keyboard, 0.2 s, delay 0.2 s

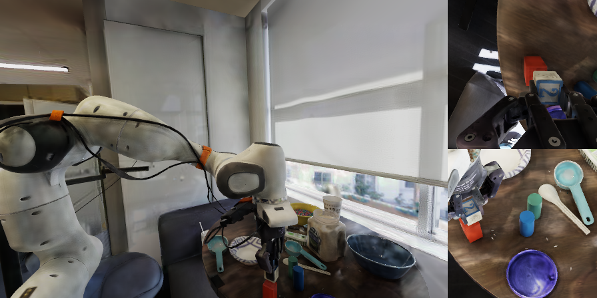R 112 376 454, 2 100 2, 61 -2 79, 29. Camera 471, 0 9 100, 100 5 0

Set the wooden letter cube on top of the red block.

> x29
